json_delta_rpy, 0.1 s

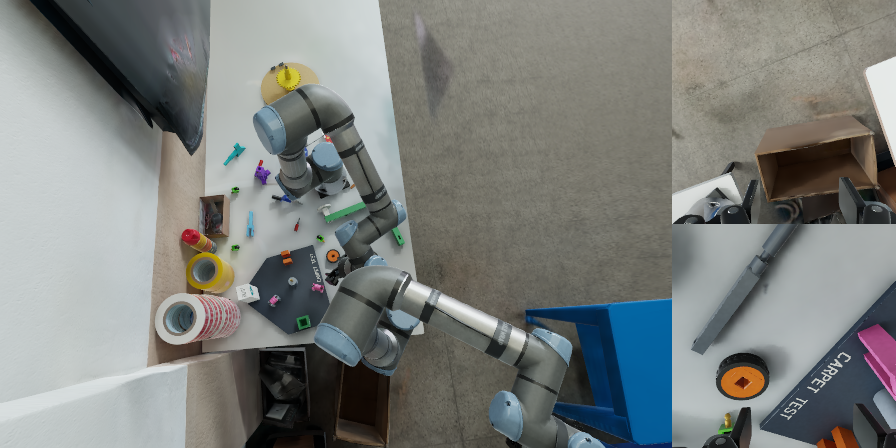R 144 60 95, 32 -31 -90, 86 48 14, 73. L -92 643 390, 1 0 -100, 64 77 0, 58. Camera 219 244 1429, -11 -24 -96, -91 42 0

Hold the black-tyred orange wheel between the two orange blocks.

{"right": {"position": {"x": -1.9, "y": -2.0, "z": -0.9}, "rotation": {"roll": 0.3, "pitch": 0.7, "yaw": -0.7}}}
